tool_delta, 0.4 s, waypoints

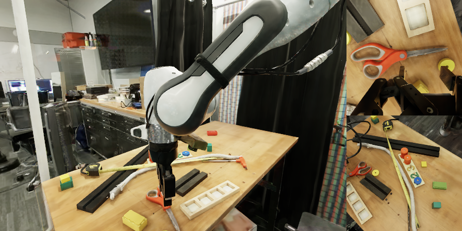R -35 333 422, 0 100 -3, 25 -3 -97, 57. Camera 406, -1 24 97, 100 4 0

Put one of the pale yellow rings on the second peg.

R486554503503502504499
